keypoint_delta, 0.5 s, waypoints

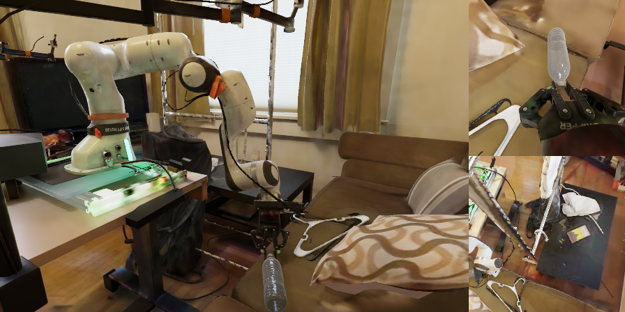R 119 564 747, -4 72 -69, -100 -1 5, 29. Camera 596, 0 27 96, 100 0 0

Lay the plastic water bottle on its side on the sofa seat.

R499499499549502500451502505
